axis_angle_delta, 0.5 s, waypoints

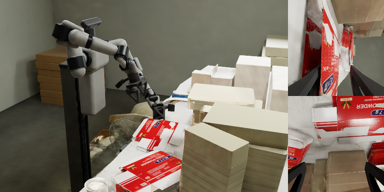R 364 -184 262, 29 8 -95, 3 100 9, 85. L 412 56 51, 61 -77 -19, 5 -21 98, 42. Camera 926 -1647 841, -33 88 -34, 94 35 0

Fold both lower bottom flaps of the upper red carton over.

right position: -0.3 -2.9 0.6; rotation: 0.83 0.18 0.52 0.4; gripper: 8.6
left position: 0.4 -0.8 -1.3; rotation: 0.61 0.79 0.03 12.8; gripper: 4.5
